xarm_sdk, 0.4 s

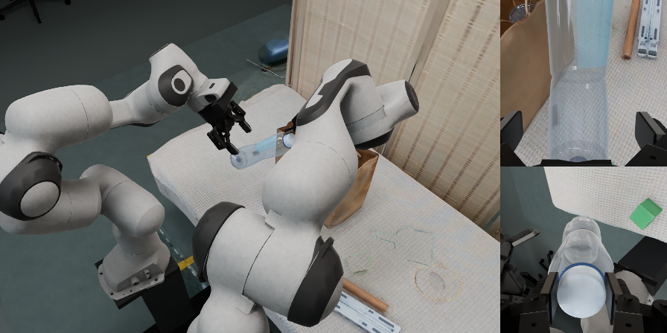R 442 101 416, -35 63 -69, -7 -75 -65, 34. L 364 228 351, 35 -55 -76, -86 -52 -3, 85. Camera -82 -411 1170, 38 51 -77, 80 -60 0
right.set_servo_cartesian([441.8, 100.9, 416.3, -136.6, 18.0, 11.1])
right.set_gripper_position(344)
left.set_servo_cartesian([364.2, 227.6, 351.2, -177.9, -40.5, -60.4])
left.set_gripper_position(847)

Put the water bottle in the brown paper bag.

right.set_servo_cartesian([457.4, 79.0, 479.4, -140.5, 13.1, 8.5])
right.set_gripper_position(1)
left.set_servo_cartesian([367.8, 261.7, 365.2, -180.1, -29.6, -59.1])
left.set_gripper_position(850)
